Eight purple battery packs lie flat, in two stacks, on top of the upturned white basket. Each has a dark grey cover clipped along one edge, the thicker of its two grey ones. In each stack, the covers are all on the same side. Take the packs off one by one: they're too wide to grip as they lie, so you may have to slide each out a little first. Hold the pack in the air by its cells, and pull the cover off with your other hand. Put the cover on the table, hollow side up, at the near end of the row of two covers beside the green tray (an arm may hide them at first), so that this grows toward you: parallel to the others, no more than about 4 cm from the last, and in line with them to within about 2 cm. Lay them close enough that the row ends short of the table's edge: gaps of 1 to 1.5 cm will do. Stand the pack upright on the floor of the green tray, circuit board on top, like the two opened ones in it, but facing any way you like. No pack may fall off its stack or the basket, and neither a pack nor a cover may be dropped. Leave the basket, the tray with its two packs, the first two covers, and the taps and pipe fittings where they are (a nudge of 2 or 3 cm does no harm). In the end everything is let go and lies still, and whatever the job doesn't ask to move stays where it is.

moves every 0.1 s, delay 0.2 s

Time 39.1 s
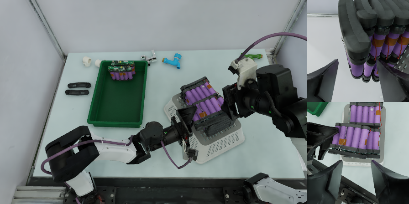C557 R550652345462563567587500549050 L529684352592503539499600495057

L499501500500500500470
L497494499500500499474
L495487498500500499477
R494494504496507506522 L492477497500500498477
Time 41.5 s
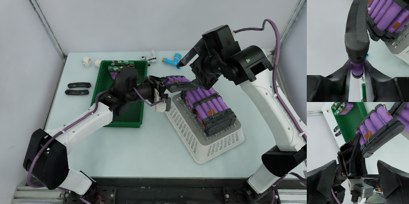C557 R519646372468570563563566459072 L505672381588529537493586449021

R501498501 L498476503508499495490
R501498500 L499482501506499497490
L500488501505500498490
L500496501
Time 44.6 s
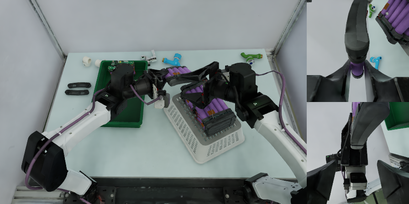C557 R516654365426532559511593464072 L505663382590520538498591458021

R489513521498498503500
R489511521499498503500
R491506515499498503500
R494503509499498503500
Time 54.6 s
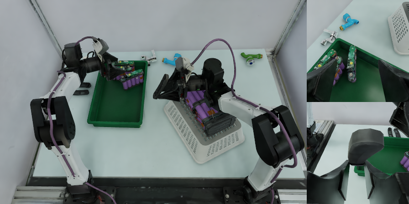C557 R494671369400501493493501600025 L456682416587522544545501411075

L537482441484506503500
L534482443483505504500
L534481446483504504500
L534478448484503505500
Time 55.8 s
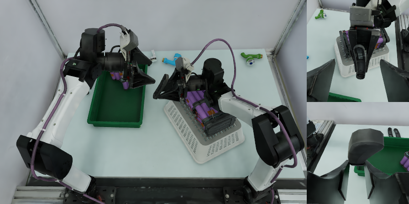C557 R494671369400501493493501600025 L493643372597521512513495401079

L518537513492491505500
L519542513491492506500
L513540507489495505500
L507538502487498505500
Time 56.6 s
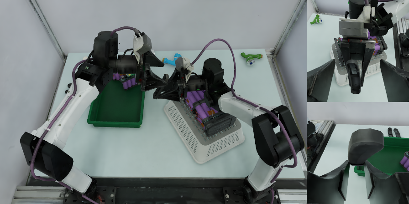C557 R494671369400501493493501600025 L502644370598519510511496401079

L500536507488495507500
L500536507488495507500
L500533507489495506500
L499525506492496505500
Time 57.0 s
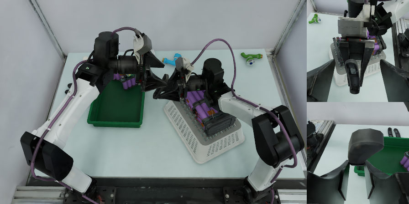C557 R494671369400501493493501600025 L502646370598520509511494401079

L498514503495496504500
L498502502
L499497500
L500495499
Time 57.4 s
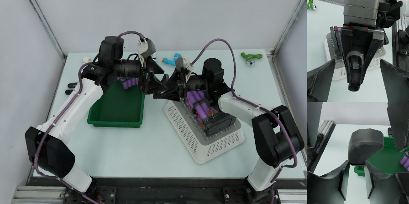C557 R494671369400501493493501600025 L502654371596526510515485402079

L500494499
L500493499503501498500
L500493499502501498500
L500493499502501498500
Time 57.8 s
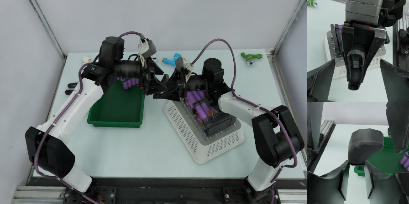C557 R494671369400501493493501600025 L502654371596527511516484403079

L500494499
L500493500503501499500
L500494500502501499500
L500494499
L500494499
L500494499
L500494499
L500495499
L500497499
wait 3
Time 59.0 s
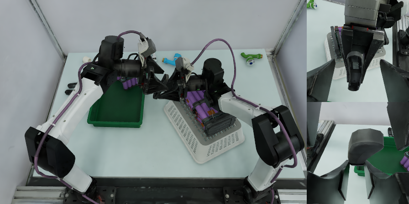C557 R494671369400501493493501600025 L502653371596526511515485402079

L499500500501500500460
L499500500501500500460
L499500500501500500460
L500501500501500500460
L500502500500500500463
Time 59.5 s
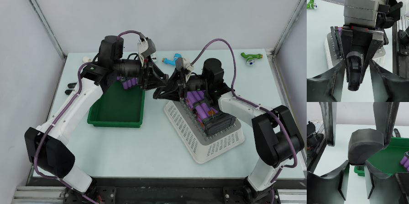C557 R494671369400501493493501600025 L502653371596526511515485402037

R501501502 L501501498499501500475
R501501502 L501502499499501500475
R501501502 L501501499499501500475
R500501502 L501501499
L501501499
L501501499
L501501499
L501501499
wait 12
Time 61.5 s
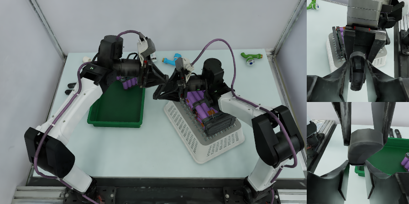C557 R494671369400501492492501600025 L502653372596526512516487402025

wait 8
R500500500500500500518
R500500500500500500518
R500500500500500500517
R501500496 L499501501
R501499495501497500500 L499502502
R500499495501497500500 L499502502
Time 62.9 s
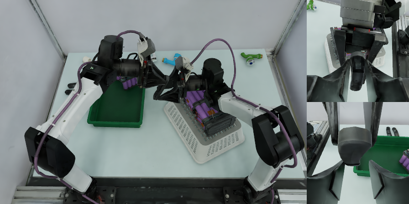C557 R494672370400501495495503600043 L502653371596525510514486402025

R500499494501497500500 L499502502
R514503495499497499500 L485504497499500502490
R528506495497498498500 L471507492497501504490
R548510490490509489500 L449520495497503511490
R565511487485522481500 L431530501499503518490
R570500477485530475500 L421534513505503522490
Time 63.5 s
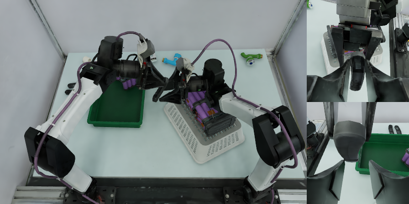C557 R497674370400503496496506600043 L500654369596527506511482402025

R568494471486535473500 L421544520506505525490
R567500472485537472488 L422554522505506528490
R568505476484539471488 L420556523505507529490
R570505480484540472491 L417554526508506531490
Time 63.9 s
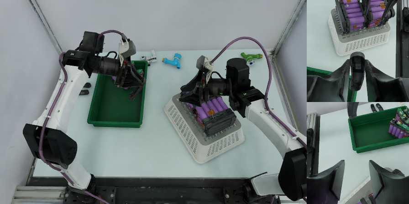C557 R517668365405521525528512595041 L480660375591541507513487402025

R572503480486540472500 L415550528510506532490
R570502480487539474500 L413550528510506533490
R568501480488538476500 L412550529509507533490
R552498485492530482500 L410551527506506533490
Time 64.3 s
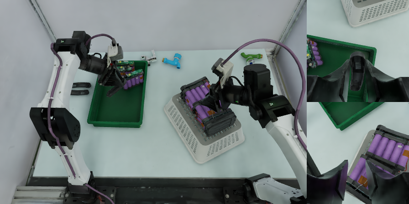C557 R539666357434550556568509573031 L457674387578562508512498401025

R538494489495523488500 L409551525504506533490
R521494494497513494500 L409552524504506534490
R510493499499507498500 L410552525504506534490
R502493501500503501500 L411554527505505534490
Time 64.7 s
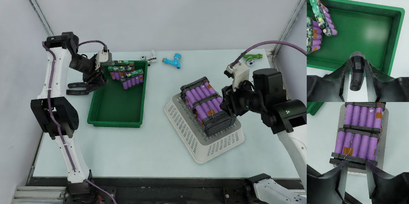C557 R552666353460563566585500552031 L435688397561579511509506401025

R498492502 L412555531507505535490
R496490503502500503500 L415559529506504533490
R495489504503500503500 L419563524504504532490
R495490504503499503500 L437566511496503524490
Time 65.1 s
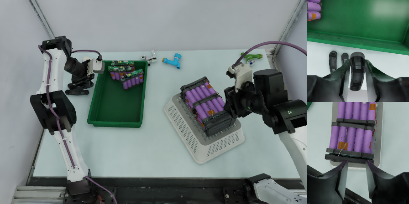C557 R554667352463565566587499550031 L418700404543590513505512401025

R496494504502499502500 L453566502491503517490
R496497503 L468558495489502511490
R496497503 L477551490488502507490
R497497503 L480535488491501506490
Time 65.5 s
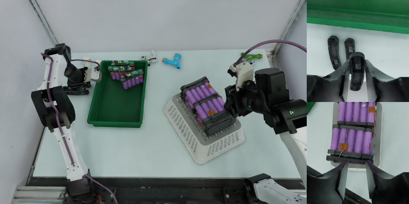C557 R554665352463564567587499549031 L405717410528595512501512401025

R497497502 L481522488493501506490
R498498502 L480513489495501506490
R499499501 L480510489495501506490
L480510489495501506490
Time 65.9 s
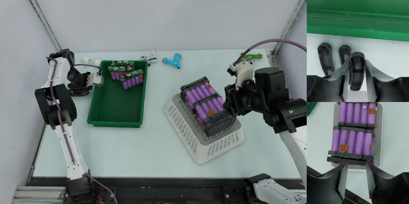C557 R553664353462564567587500549031 L405725410528596507500507400025

L480510489495501506490
L482509489495501506490
L487508490496501504490
L495505492497501503490
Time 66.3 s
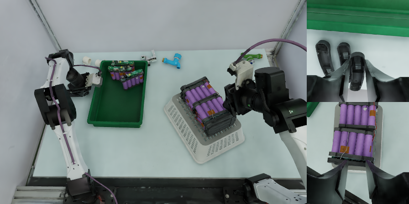C557 R553664353461563568587500550031 L402726410526596507500507400025

L501504494497501501490
L503501497
L503498500
L503498501
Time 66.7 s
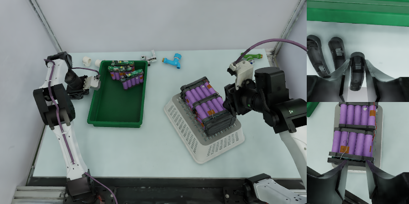C557 R553664353461563568587500550031 L399728407522597503499503400025

L503498502
L502498502
L501498502
L501498502
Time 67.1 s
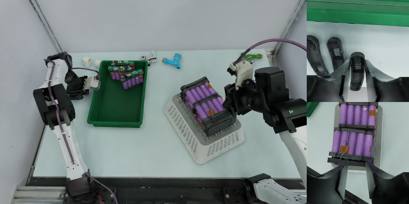C557 R553664353461563568587500550031 L399728407522598502499502400025

L501498502
L501498502
L501498502
L501498502
L501498502
L500498502
L500498502
L501498502
L501499502
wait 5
R507511507495500497469 L504505498499501499490
R515521514490500494469 L507510495497501499490
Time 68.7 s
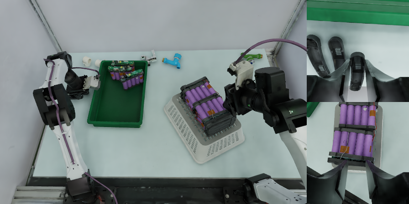C557 R553664353461563568587500550031 L399727407522597503499503400024

R526535528482502490480 L507514495496501499490
R535543538477504487500 L507518494495501499490
R527544537481503489500 L506522494494501499490
R516541529488503493500 L504522495494501499490
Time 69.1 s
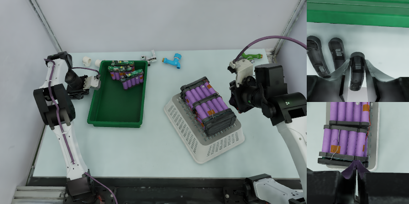C557 R559672361469574560589500546000 L400728407523597502499502400024

R504532510496501496500 L503517495496501499490
R497528503 L502510497
R491522497500502499500 L502506497
R487511494500502499500 L502506497
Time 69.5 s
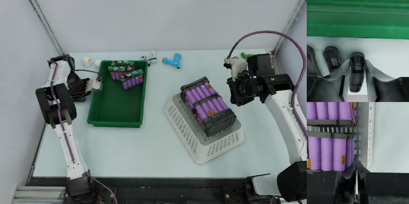C557 R563684367474582550589501545000 L400733407524597499498499400025

R483498495502502500500 L502506497498500500514
R483494496503503500500 L502506497498500500512
R483497495502503500500 L502501495499500500511
R482499494500503501500 L502495494
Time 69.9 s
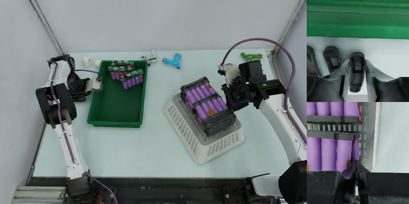C557 R559689365475583549589500546000 L400733406524597498498499400030

R481501492499503501500 L502485493501500500500
R482501492499503501500 L502475493503500501500
R486501493 L503461493503500500500
R491501495499501501500 L504447494504500500500
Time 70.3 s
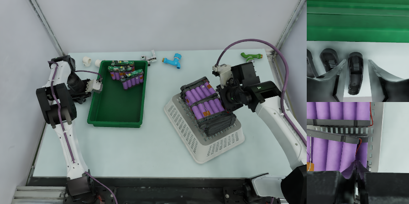C557 R554689364475583550589499546000 L401734405524597497498497400036

R496500497 L517430498513503497532
R498500497 L530419501523506494532
R502489495498501501500 L547414493530509490523
R507478493496501500500 L558415487535512487500
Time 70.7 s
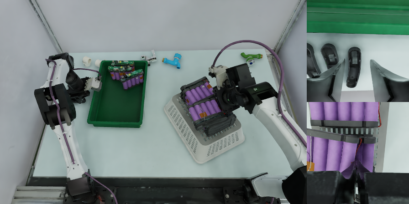C557 R552689363475583550589499546000 L402726404525597499498500400055

R506458486501502503540 L564425485537513486500
R503442480508503506540 L567435485538513486500
R499438468514504508540 L570446484538513486500
R495435457518505510513 L572451484539513485500
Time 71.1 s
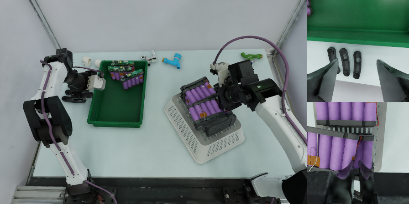C557 R552682362475582551589499546022 L419704396537590521491526404067

R492440458518503510509 L574457483540511484500
R490450464516501509500 L574460482540510483500
R496471480508503505500 L575463481539508482500
R500488493502504502500 L575462480539507481500
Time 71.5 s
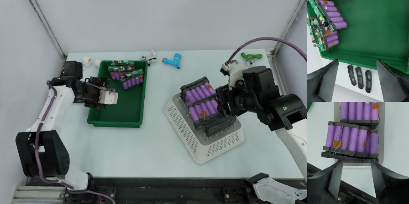C557 R550663350466567566589499546050 L441694385552575540483555418067

R503497500499504500500 L573461479539506480500
R503498502499504499500 L571459477539505479500
R502498502499503499500 L566456477539502477500
R502498502499503499500 L564452477539500475500
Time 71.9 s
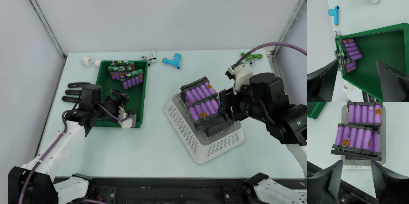C557 R549658346464561570589500546050 L466692371569553549482578440067

R501497501 L561449475538499473500
R501496500 L558445474537498471500
R500497499 L555444473534498471500
L552446472532499472500
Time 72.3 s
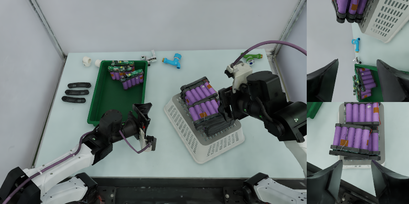C557 R549658347467563570590500543050 L490689357583527548489593466067

L547455483525498477500
L543464494520498482500
L532480510511495490500
L528487521506494496500
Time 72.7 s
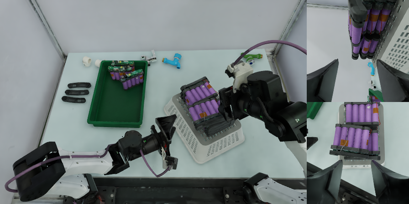C557 R549658347467563570590500543050 L512689344591509541497599485067

L516479520505494494500
L507476514505494494500
L499477510505495494500
L497476509505495493500
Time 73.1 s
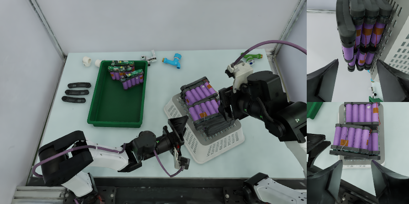C557 R549658347467563570590500543050 L521693347591510541495599487067

L498475508506495493500
L498475508506495493500
L498475508505495493500
L499478506504497493500
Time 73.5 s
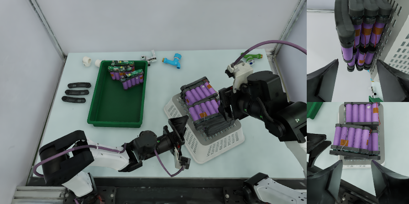C557 R549658347467563570590500543050 L521693348590510542495599488067

L499483503503498495500
L498490501502499497500
L499494500
L499496500
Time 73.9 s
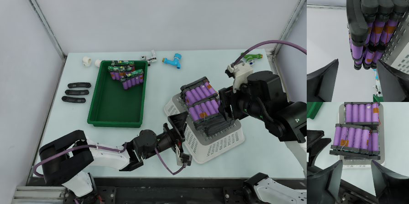C557 R549658347467563570590500543050 L521688349589504546500600491067

hold
hold
L500502499
L500502499
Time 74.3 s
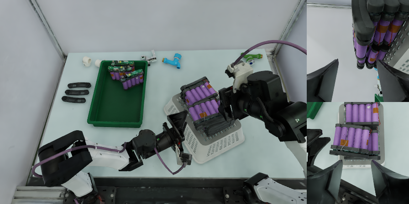C557 R549658347467563570590500543050 L521686349589502546501600492067

L501502499
L500502499
L500503499
L500503500
L500503499
L500503500
L500503499
L500503500
L500503500
L506504503501506500500
L511506507503512500500
L517508511502510501500
L520509516501506501500
L525504511501504500500
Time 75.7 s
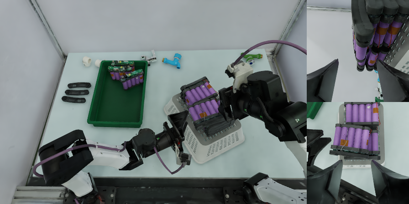C557 R549658347467563570590500543050 L522687350591503542501600492067

L526500508501503499500
L518501505
L511503502
L505505500
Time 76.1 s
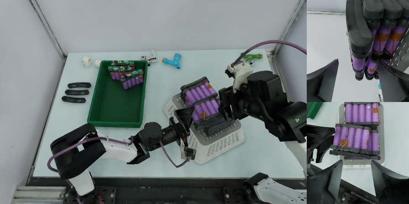C557 R549658347467563570590500543050 L528688355592503540500600493067

L504505500
L504505499
L504505499
L503504499
